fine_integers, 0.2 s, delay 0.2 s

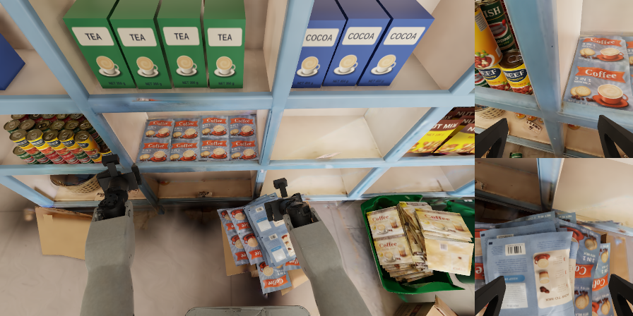R 506 -120 -2, 53 8 -84, 25 -97 6, 89. L 588 445 124, 88 27 -40, 26 -96 -8, 78. Base. Camera 159 58 833, 56 -2 -83, -1 -100 2
50638,-11974,-249,-29766,-4043,-8766,8924,58807,44465,12418,-24497,-2630,-15840,7833,0,0,0

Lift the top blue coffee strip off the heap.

49289,-9177,-2995,-29614,-4646,-7748,6860,58560,49614,13122,-23576,-3752,-16415,7248,-17,21,4
